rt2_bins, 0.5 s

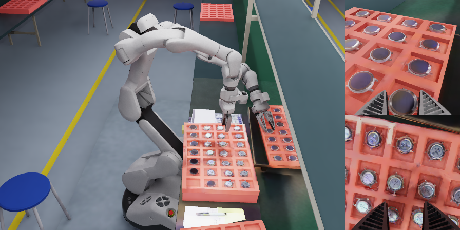R 377 -67 225, -3 4 -100, 64 -77 -5, 48. L 551 208 95, 62 -51 -60, -64 -77 -1, 43. Base. Head 0 55. Camera 868 -1489 1309, -41 72 -56, 87 49 0

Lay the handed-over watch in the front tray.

0 128 128 128 128 128 128 150 128 128 128 128 128 128 181 128 128 128 128 128
